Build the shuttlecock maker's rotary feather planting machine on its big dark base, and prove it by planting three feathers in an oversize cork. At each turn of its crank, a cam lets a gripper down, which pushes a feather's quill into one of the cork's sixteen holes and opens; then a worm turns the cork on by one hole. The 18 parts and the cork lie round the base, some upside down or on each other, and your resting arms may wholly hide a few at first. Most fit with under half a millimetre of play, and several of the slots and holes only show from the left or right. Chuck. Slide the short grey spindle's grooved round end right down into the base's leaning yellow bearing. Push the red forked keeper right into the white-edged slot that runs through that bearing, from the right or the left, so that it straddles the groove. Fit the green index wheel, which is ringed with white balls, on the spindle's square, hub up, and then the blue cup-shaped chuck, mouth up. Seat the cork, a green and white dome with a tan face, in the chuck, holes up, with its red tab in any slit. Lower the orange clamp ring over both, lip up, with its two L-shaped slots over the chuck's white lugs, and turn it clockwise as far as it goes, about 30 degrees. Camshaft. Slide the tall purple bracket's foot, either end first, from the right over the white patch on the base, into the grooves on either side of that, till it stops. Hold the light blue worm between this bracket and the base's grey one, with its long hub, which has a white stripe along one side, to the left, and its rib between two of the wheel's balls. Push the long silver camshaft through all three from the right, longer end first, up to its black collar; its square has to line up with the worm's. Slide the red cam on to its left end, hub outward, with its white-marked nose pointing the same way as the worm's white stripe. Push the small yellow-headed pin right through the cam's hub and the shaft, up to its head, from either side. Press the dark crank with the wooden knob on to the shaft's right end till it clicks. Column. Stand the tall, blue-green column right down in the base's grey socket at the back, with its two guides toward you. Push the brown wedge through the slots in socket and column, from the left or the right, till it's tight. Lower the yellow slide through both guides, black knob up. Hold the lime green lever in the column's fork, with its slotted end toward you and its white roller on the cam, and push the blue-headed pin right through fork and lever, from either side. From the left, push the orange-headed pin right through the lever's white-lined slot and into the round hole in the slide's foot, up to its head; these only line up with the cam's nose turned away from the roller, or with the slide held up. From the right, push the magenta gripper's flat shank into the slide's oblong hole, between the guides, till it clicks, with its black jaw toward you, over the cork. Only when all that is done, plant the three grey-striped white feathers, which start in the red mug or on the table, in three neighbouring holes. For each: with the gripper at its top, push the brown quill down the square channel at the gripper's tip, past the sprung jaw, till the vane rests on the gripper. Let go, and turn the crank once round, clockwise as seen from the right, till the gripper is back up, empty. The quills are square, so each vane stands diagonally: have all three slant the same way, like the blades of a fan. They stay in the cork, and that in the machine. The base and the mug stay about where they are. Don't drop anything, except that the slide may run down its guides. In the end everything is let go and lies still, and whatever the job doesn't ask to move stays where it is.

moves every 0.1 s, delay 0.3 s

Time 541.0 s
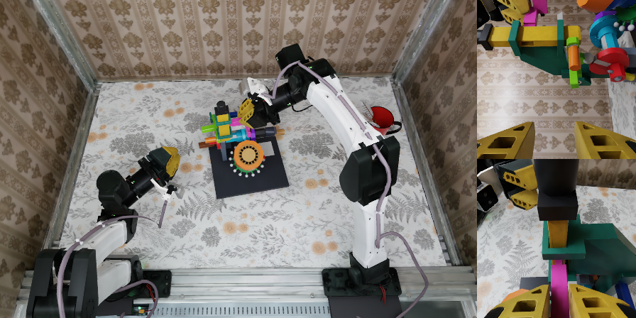C560 R494676380415550484482501598012 L456688363571498570501600502026

R482492490500494507500
R481490489500493508500
R480489487499492508500
R479488486499492509500
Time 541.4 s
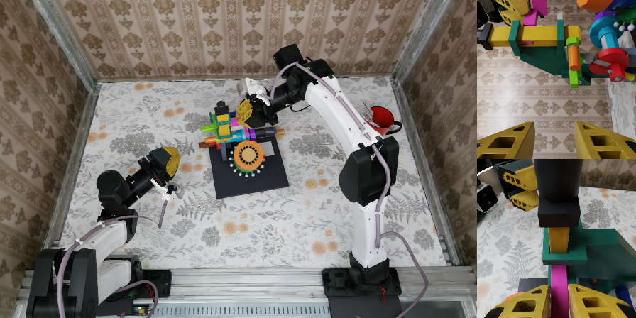C560 R493676380415550484481499598012 L456688363571498570501600502026

R477487485499491510500
R478487485499491510500
R479487485499491510500
R482489487499492509500
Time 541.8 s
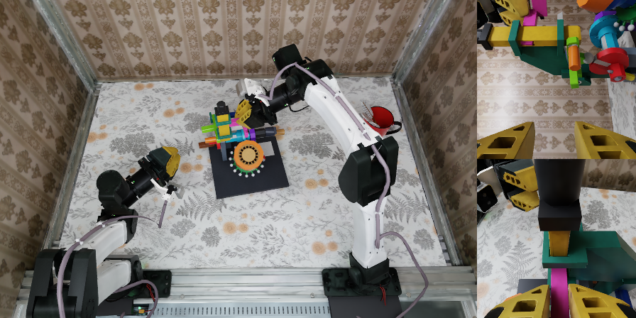C560 R492676380415550484481499598012 L456688363571498570501600502026

R484490489499493508500
R486491490499494507500
R488493492498495506500
R490494493498496505500
R492495495499497504500
R494496497499497504500
R496497498499498503500
R498499500499499502500
R499499500
hold
R498499500
R498499500
R498499500
R498499500
R498499500
R498499500
R498499500
hold
R498499500
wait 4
R498499500
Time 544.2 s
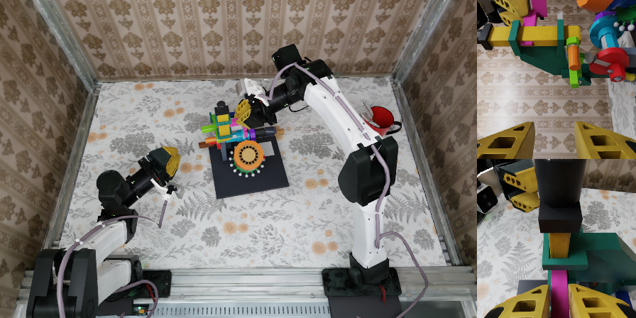C560 R492676380415550484481499598012 L456688363571498570501600502026

hold
hold
hold
hold
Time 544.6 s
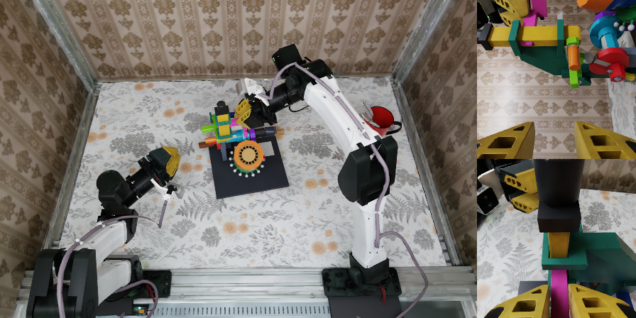C560 R492676380415549483481500598012 L456688363571498570501600502026

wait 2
R502501502499500500500
R506503504
R506503502499499500514
R506503500499499500514
R514501500498500498510
R524503500497501494500
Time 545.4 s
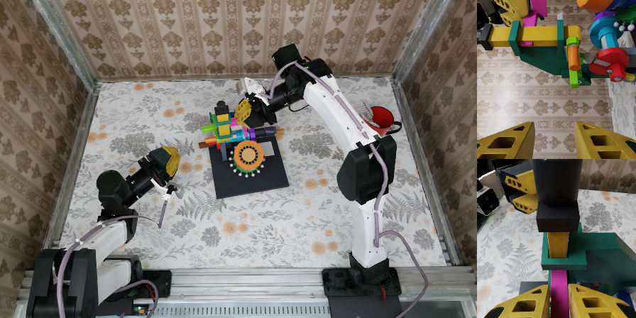C560 R492675380414548482480501598014 L456688363571498570501600502026

R532502501496502493500
R538502501495503492500
R537508514496504492495
R534512525497504492495
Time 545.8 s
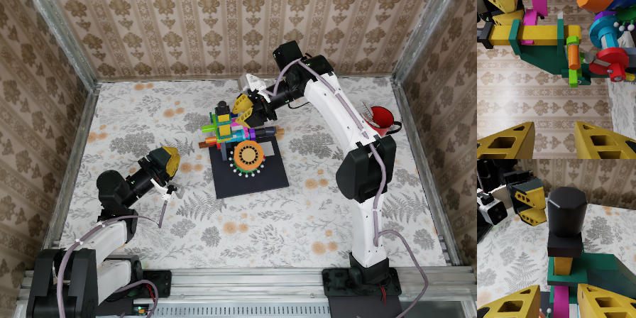C560 R492670379412542479476497597025 L456688363571498570501600502026

R526518524497504492494
R521534521494503491494
R516544517492503490494
R513548523494503490494
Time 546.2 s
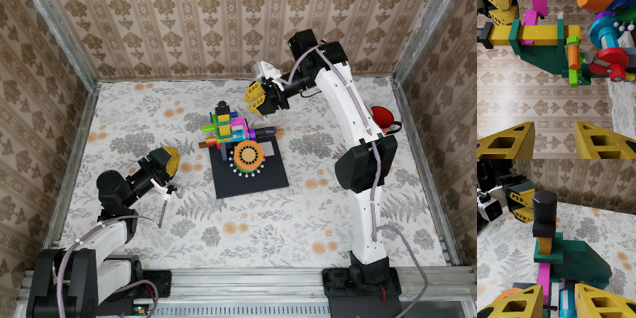C560 R499666386411541483478492597020 L456688363571498570501600502026

R511553523494503490494
R512555523495503491495
R512554521496503491495
R512542517498503491495
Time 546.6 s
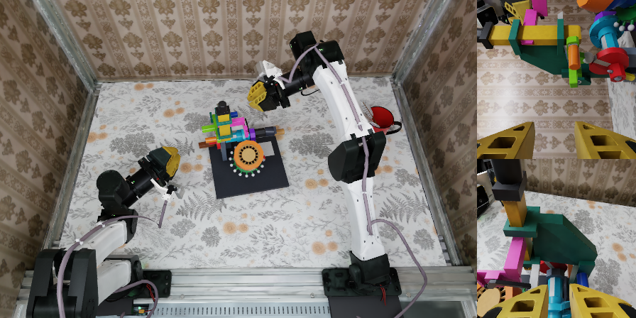C560 R500674393411542482478494597012 L456688363571498570501600502026

R506541515498502492495
R502540513498502492500
R499537512498502492500
R500534512499502492500
